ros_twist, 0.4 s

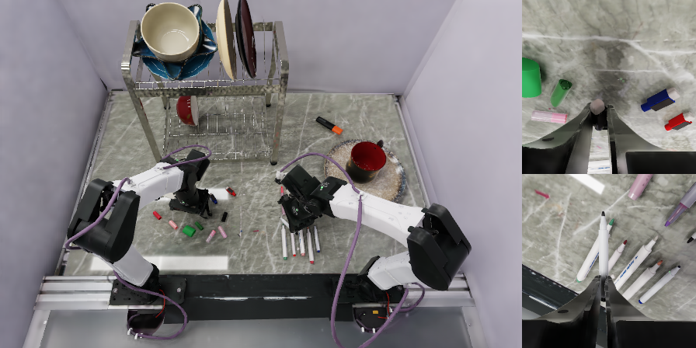R 168 -97 67, 18 30 -94, 49 -86 -18, 8. L 229 169 25, 1 1 -100, 97 -25 1, 16. Camera -172 20 956, 50 -3 -87, -1 -100 2

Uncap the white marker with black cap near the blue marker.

right_twist: {linear: {x: -0.040, y: -0.109, z: -0.013}, angular: {x: -0.12, y: -0.42, z: -0.56}}
right_gripper: {position: 0.000}
left_twist: {linear: {x: 0.003, y: 0.002, z: -0.005}, angular: {x: -0.01, y: 0.00, z: 0.00}}
left_gripper: {position: 0.032}
